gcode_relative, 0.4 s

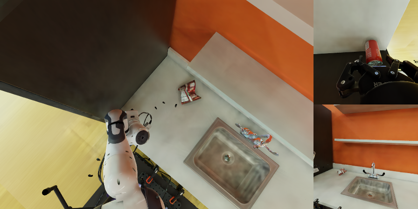R 324 446 81, 1 55 -84, -100 3 1, 88. Camera 353 209 1233, 14 11 -98, 64 -77 1

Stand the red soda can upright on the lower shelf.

G91 G1 X-0.2 Y4.2 Z-8.7 A0.0 B0.2 C0.4 S87.8
